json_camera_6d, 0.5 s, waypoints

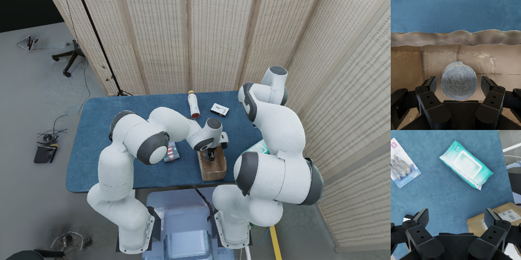R 318 -61 1099, -2 53 85, -27 81 -51, 85. L 84 141 1262, -1 53 85, 16 84 -52, 69. Camera 1198, 1 -53 -85
{"right": {"position": [0.318, -0.061, 1.099], "rotation": [0.962, 0.241, -0.127, -0.272, 0.814, -0.514], "gripper": 0.085}, "left": {"position": [0.084, 0.141, 1.262], "rotation": [0.987, -0.127, 0.096, 0.158, 0.839, -0.521], "gripper": 0.069}}

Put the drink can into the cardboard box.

{"right": {"position": [0.318, -0.061, 1.099], "rotation": [0.962, 0.241, -0.127, -0.272, 0.814, -0.514], "gripper": 0.085}, "left": {"position": [0.074, 0.057, 1.133], "rotation": [0.989, -0.121, 0.091, 0.150, 0.837, -0.526], "gripper": 0.085}}
